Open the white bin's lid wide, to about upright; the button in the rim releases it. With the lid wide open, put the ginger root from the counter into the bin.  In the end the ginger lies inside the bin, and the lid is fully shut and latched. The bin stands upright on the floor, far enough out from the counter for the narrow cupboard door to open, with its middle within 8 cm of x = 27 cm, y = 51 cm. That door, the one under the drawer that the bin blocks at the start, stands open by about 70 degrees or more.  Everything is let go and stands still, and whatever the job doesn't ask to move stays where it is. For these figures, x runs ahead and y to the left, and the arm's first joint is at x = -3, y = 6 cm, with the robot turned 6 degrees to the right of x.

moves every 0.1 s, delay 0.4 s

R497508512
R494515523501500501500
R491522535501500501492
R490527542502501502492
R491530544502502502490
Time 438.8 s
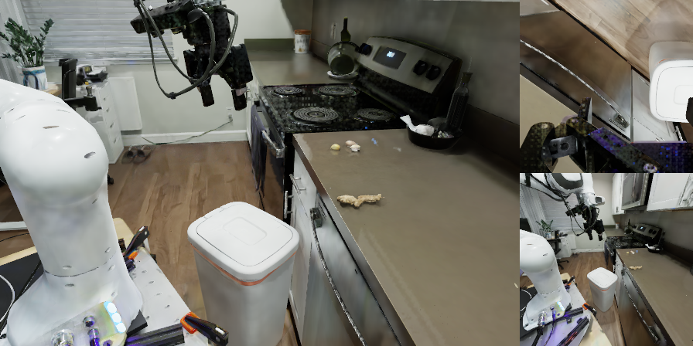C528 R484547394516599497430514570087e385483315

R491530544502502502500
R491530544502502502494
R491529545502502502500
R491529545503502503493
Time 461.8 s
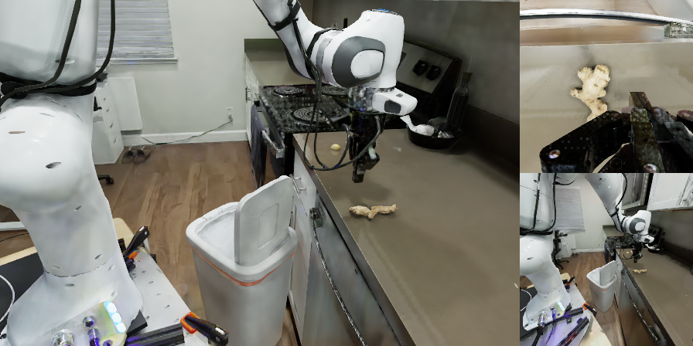C528 R557595416500600500491500600001e465471368

R506504487500501500540
R506504488500501500540
R505504488500501499532
R505504489500501499523
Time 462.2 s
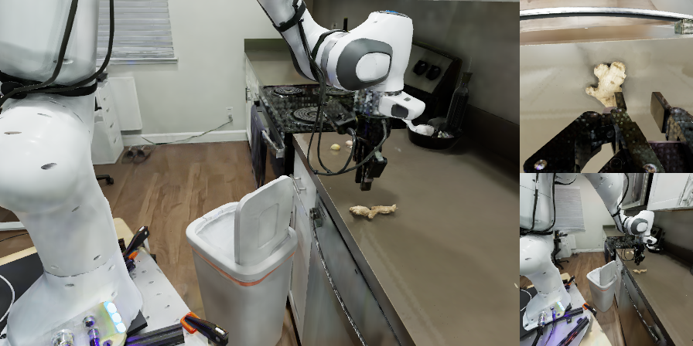C528 R559596411500600500492500600034e465471367

R505505489500501499515
R506504489500501499506
R506504491
R505503494
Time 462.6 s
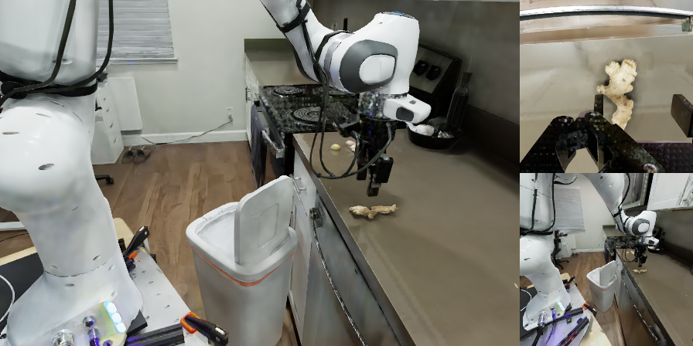C528 R560596408499600500494500600069e466471366

R504503497
R504503498
R504503498
R504503498
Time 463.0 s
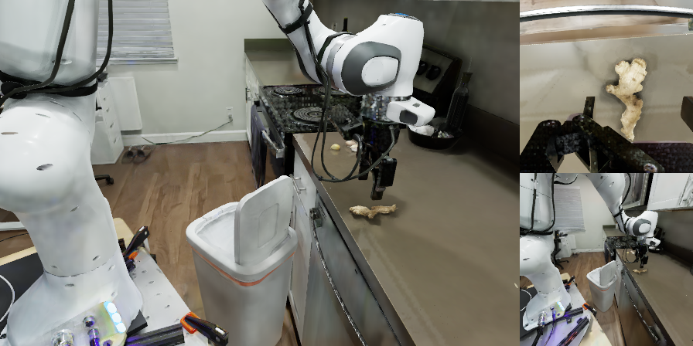C528 R560596405499600500494500600080e466471365

R504503499
R503503500
R502502501
R501501502
R500500502
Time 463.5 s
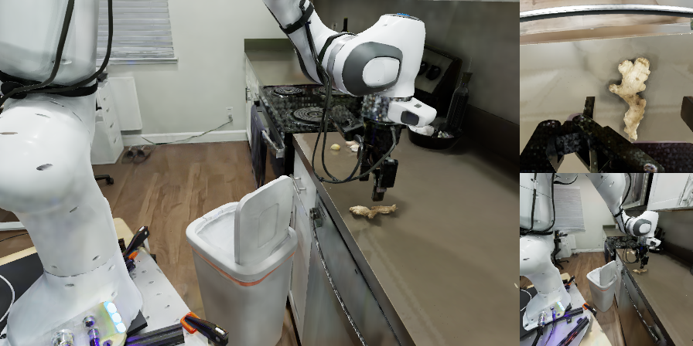C528 R561596405499600500495500600080e466471365

hold
hold
hold
hold
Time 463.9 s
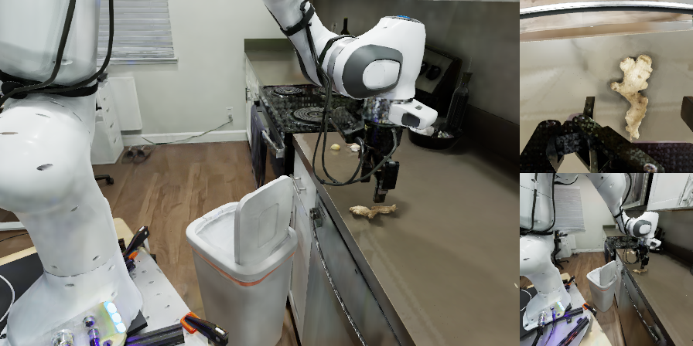C528 R562597404500600500495500600080e466471365

hold
R510508505500495500500
R519517511500489500500
R521529512500489500500
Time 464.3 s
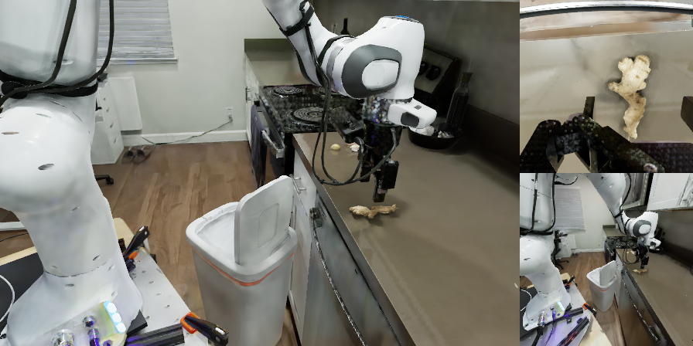C528 R561597405500600500494500600080e467472366

R520539511500491500500
R515537508499495501500
R511531506499497501500
R509518505499498500460
R509507504499498500460
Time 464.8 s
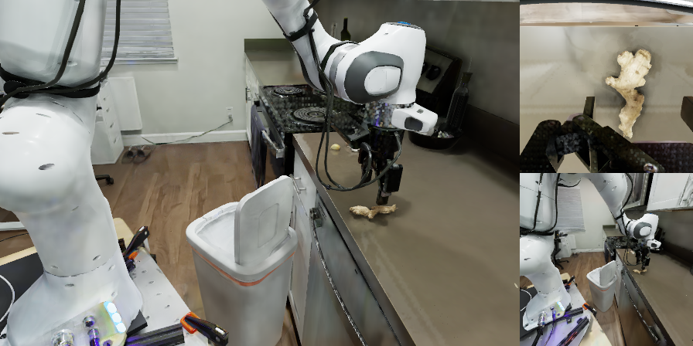C528 R564601406501600501487499599080e470474367

R507500503499498499460
R507498502499499499460
R505498501499499500460
R505499501499499500460
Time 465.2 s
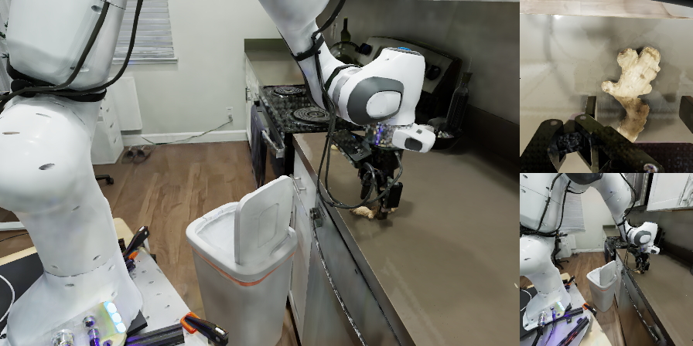C528 R565611407499600501484499599072e475478369

R504499500499499500461
R502500500499499500470
R501501499499499501474
R499501499499500501474
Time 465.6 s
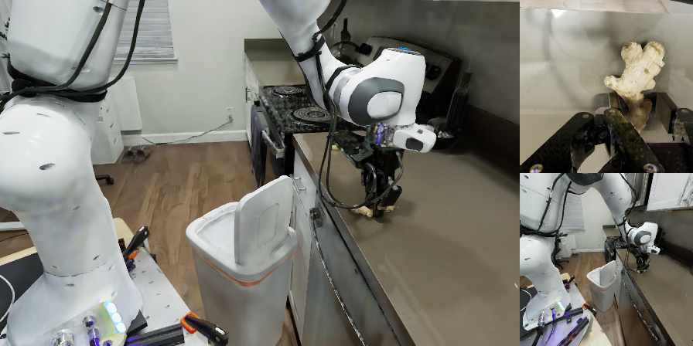C528 R566610408500600501484499599034e476478369

R499501499500500501474
R498500499
R498500499
R498500499
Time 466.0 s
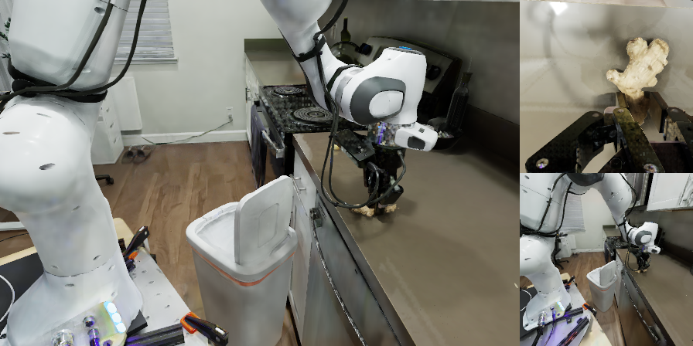C528 R568610408501600500483500599026e476479369

hold
R499485499
R499470499
R499455500
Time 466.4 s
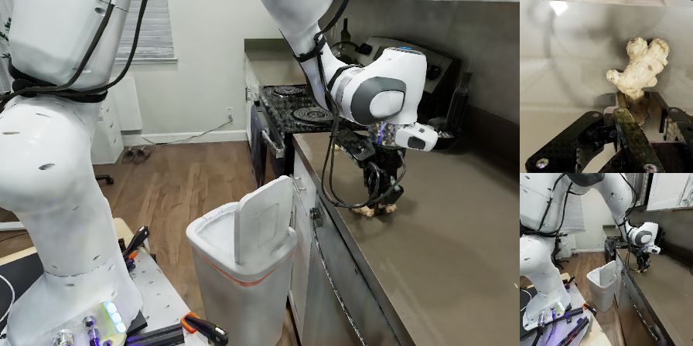C528 R568610408500600500483500599026e477479369

R498445500
R497455500
R495470499
R494485499
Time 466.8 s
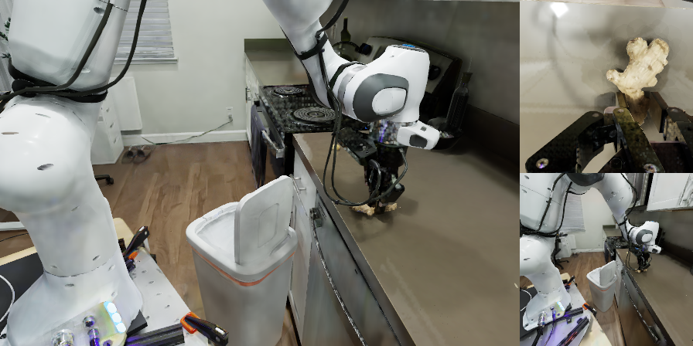C528 R568607408499600500483500599026e475478369

R494495499
R495498499
R495498499
R495498500
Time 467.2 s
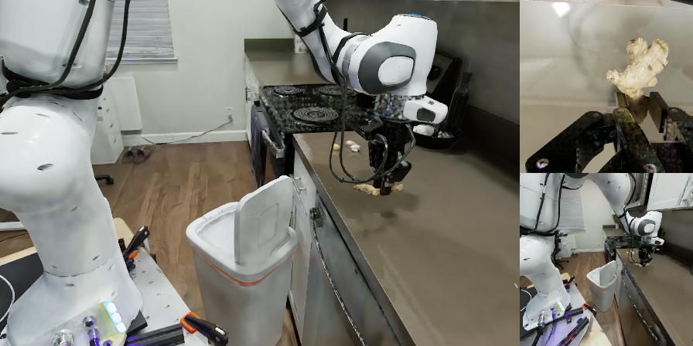C528 R569596408500600500483500599026e471475367

R495497500
R496497500
R497497501
R499497501
R500499502
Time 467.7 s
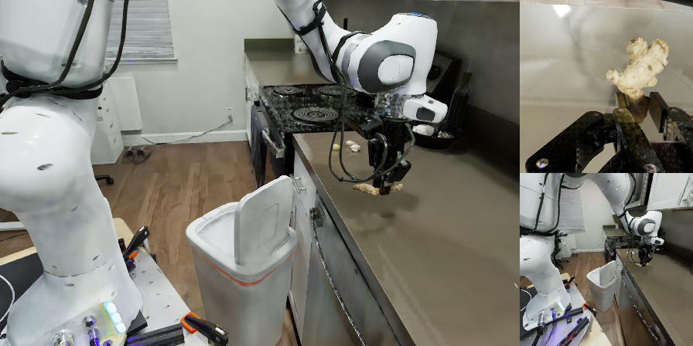C528 R568596408500600499483501599026e471474367

hold
R501501501
R502502501
R502501501
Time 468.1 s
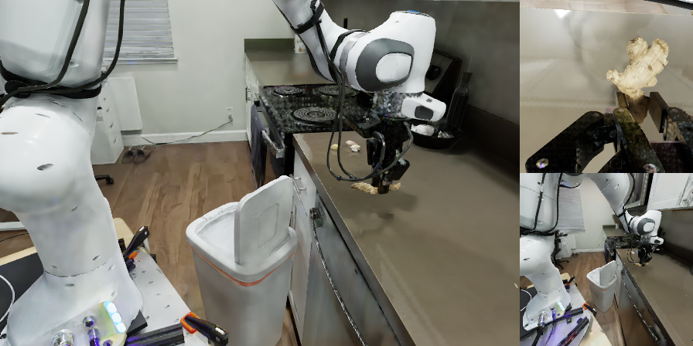C528 R567595408500600500483500599026e470474367

R502501501
R502501501
R502501501
R502501501
R501501500
R501502500
hold
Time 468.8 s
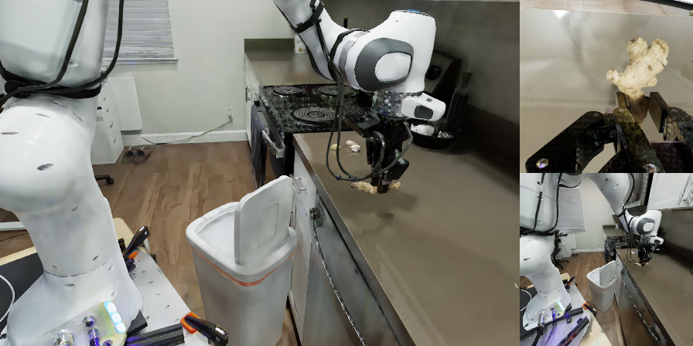C528 R567595408500600500483500599026e470474367

R490501511
R479500521
R471499529
R465498533
R462495533
R462494530
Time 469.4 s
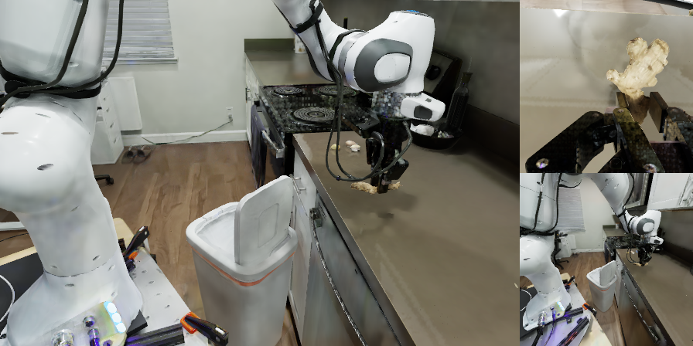C528 R566595409500600501483499598026e469473367

R462494529499503499490
R462495528499503499490
R464496527498503499490
R464497527498502499490
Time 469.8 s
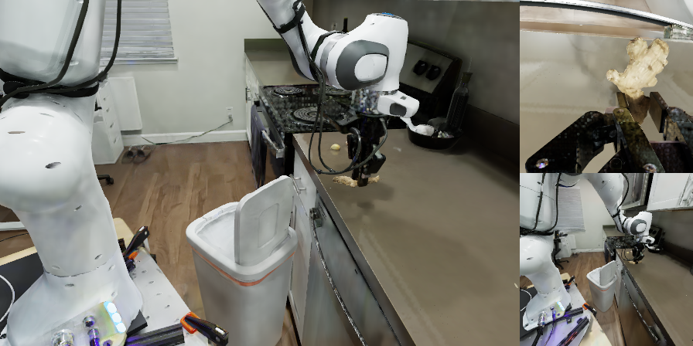C528 R557597419499600501481499598026e467472369

R464497528498502499490
R466498527498502498490
R466498527498502498490
R466498527498502498490
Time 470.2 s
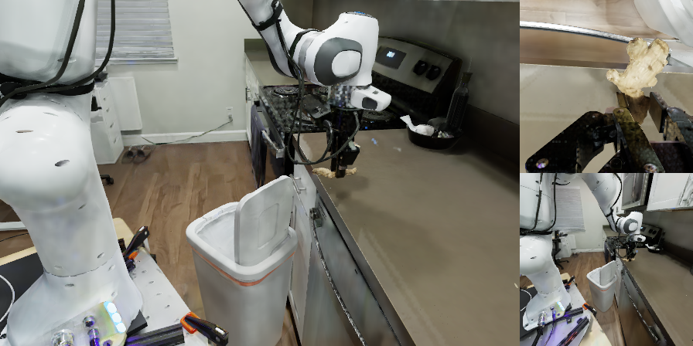C528 R546596429499600501481499598026e462471371

R467498525498502498490
R467499526498502498490
R467499526498502498490
R469499526498502498490
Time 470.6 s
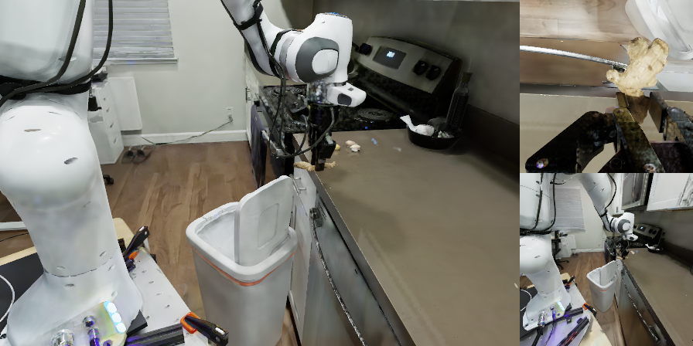C528 R536597440498600501481498598026e459470373

R469499526497502497490
R469499527497502497490
R470500527497502497490
R470501528498502497490
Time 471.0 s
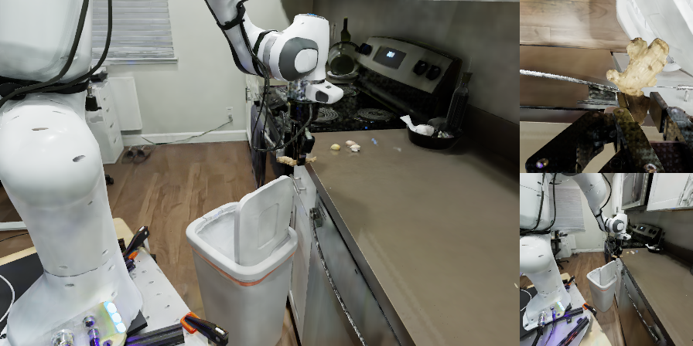C528 R525598449497600501482498598026e457470375

R470503529498502498490
R472505528498502498490
R472508530498501498490
R473511532498501498490
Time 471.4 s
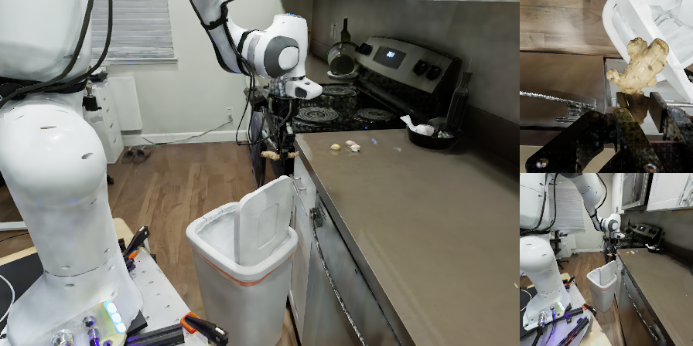C528 R514598458498600501482499598026e454470378

R475512533498502498490
R476515534498502498490
R477518535498502498490
R478519535498502498490
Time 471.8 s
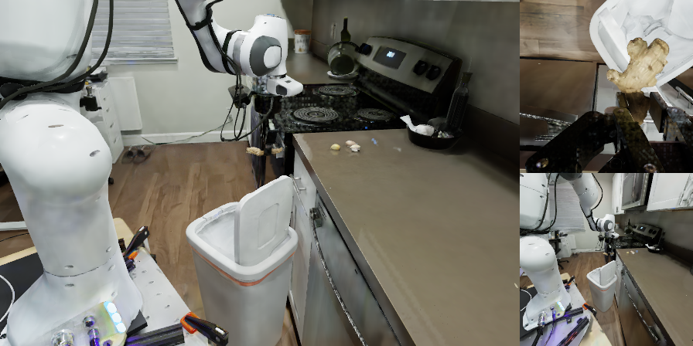C528 R503599466498600501482499598026e453470380

R478524535498502498490
R479527534498502498490
R481528533498502498490
R483533531498501498490
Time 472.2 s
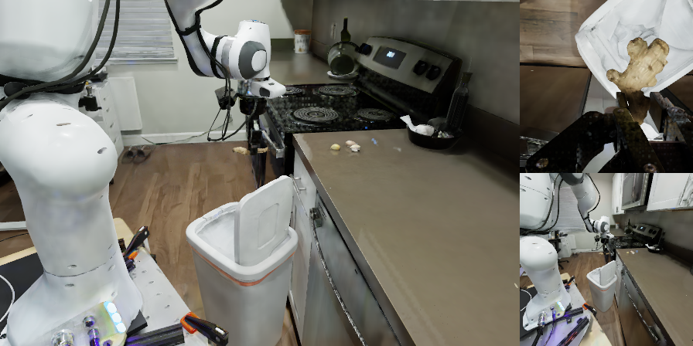C528 R493603475498600500482499598026e453472385

R484536530498501498490
R486538528498502498490
R489542526498502498490
R492545524498502497490
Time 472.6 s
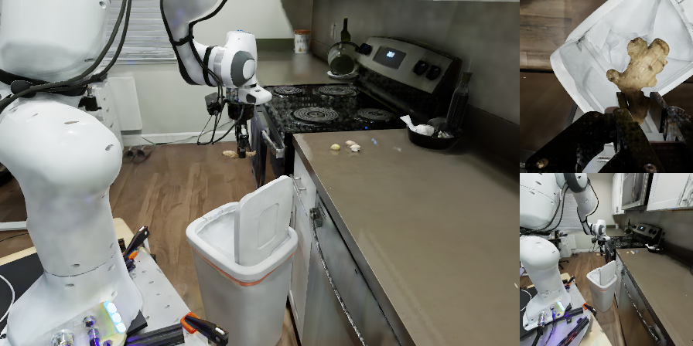C528 R484610483497600499482500598026e454476392

R495545522498502497490
R498547519498502497490
R499549518498502497490
R501548516498501497490
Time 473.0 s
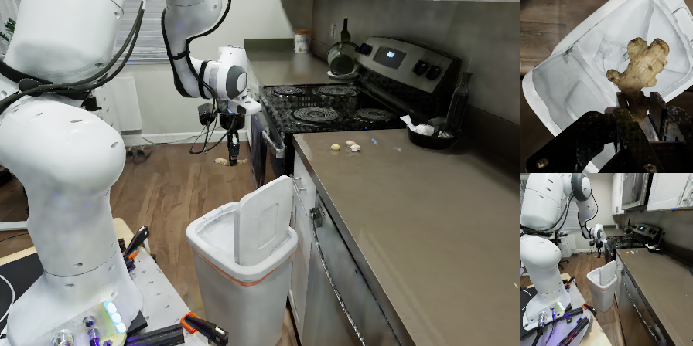C528 R477620489497600499482501598026e455483399

R503550514499501497490
R504552513499501497490
R505551511499502497490
R505552510498502497490
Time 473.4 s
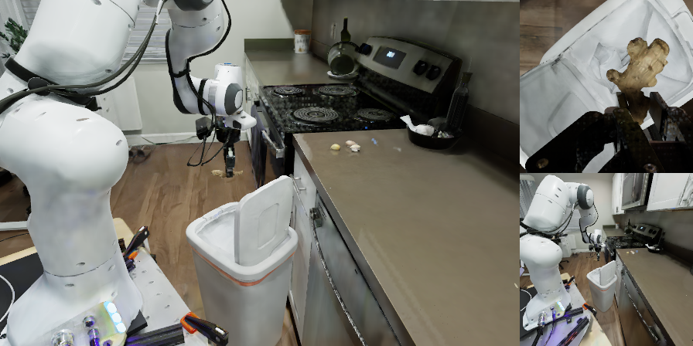C528 R474633493496600498482501598026e457491407

R505553510498501497490
R505551510498501496490
R505552510499501496490
R505553510499501496490
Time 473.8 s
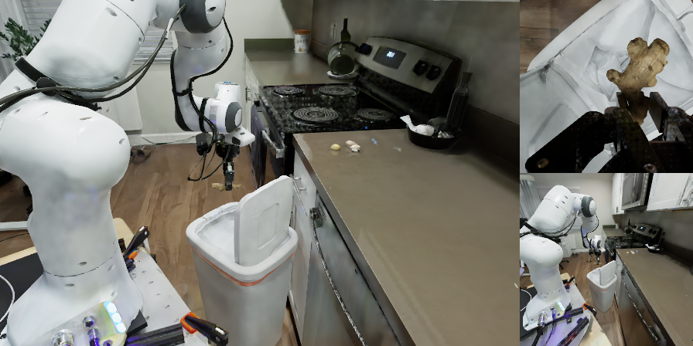C528 R472647494496600498482502598026e458500414

R505552509499501497490
R505553509498501497490
R506555509499501497490
R506553510499501496490
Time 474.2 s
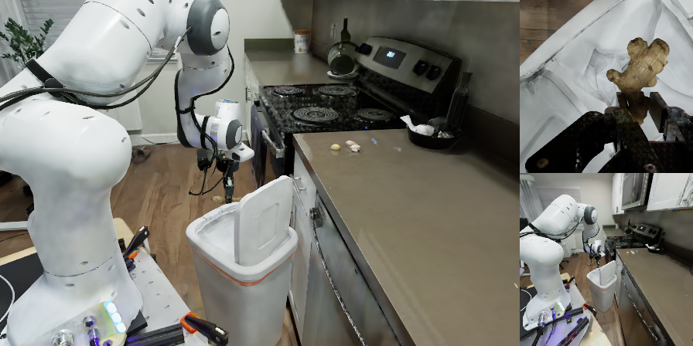C528 R472661495496600497482502598026e459510419

R505555509499501496490
R505556509499501496490
R505554509499501496490
R505555509499501497490
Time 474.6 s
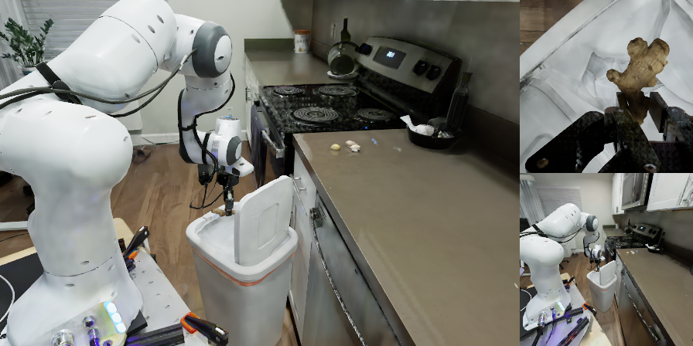C528 R471676496495600496482503598026e459523423

R506556508499501497490
R506554508499501497490
R507556506499500497490
R506556506499500497490
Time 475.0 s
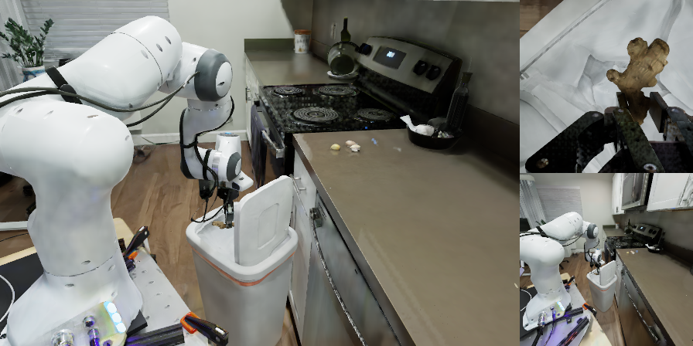C528 R470688496496600496482504598026e459535426

R506555505499500497490
R506553504499499497490
R505551504498499497490
R505537503498499497540
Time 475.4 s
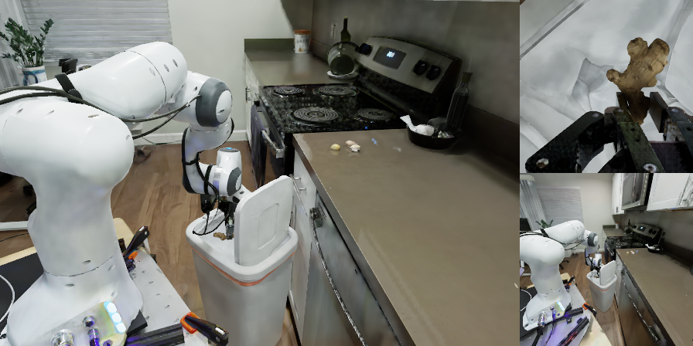C528 R471704497496600496483503599026e458551426

R505524503497499498540
R505512502497499498540
R505505501497499498536
R504502499497499499527
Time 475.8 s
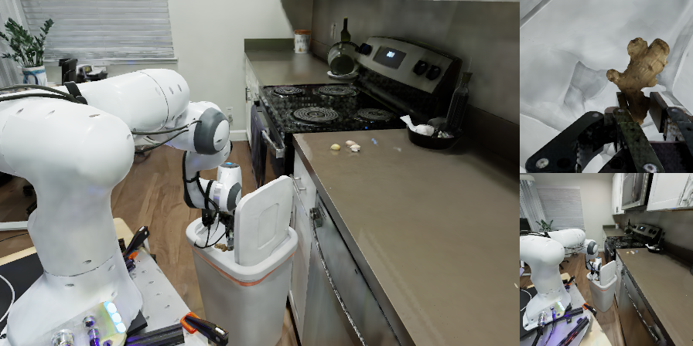C528 R471716497497600497484502599026e456563424

R502503497496500499518
R501503496496500499509
R501504497
R500503497
